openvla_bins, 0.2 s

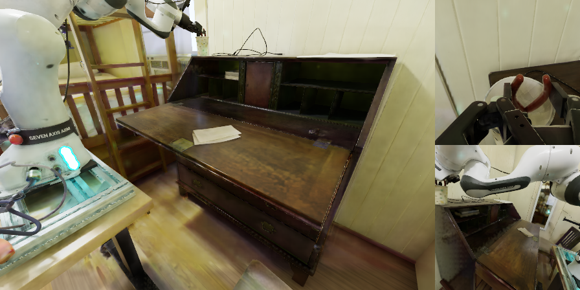R -100 -720 1125, 74 7 67, 60 36 -71, 48. Camera 282, -2 -88 -47

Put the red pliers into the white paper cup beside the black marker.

128 128 128 128 128 128 20
